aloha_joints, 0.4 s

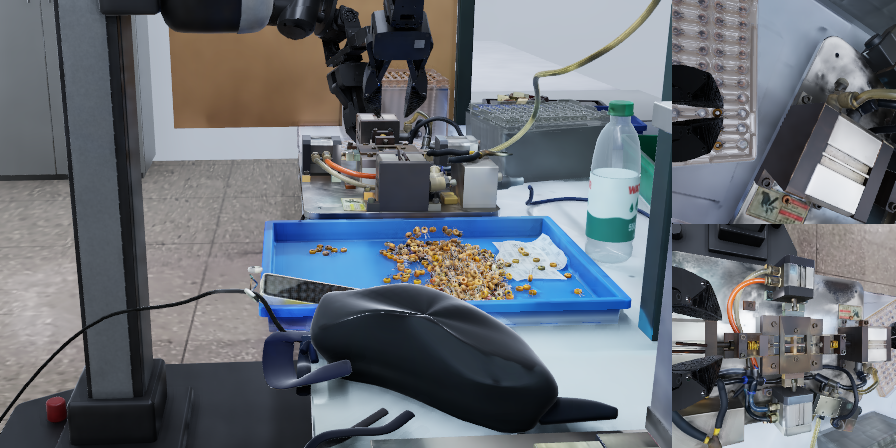R joints -12 -67 33 -146 -15 54 52, 267 -134 183, 0 50 -87, 100 0 0, 36. L joints 31 37 7 -125 -21 37 -64, 273 291 44, 20 -39 -90, -89 -46 0, 8. Camera 83 -1485 417, 7 95 -29, 100 -7 0
[0.537, 0.642, 0.119, -2.173, -0.374, 0.650, -1.124, 0.08, -0.215, -1.177, 0.568, -2.553, -0.262, 0.946, 0.913, 0.38]

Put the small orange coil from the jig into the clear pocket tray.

[0.532, 0.638, 0.112, -2.156, -0.374, 0.636, -1.116, 0.00, -0.215, -1.177, 0.568, -2.553, -0.262, 0.946, 0.913, 0.40]
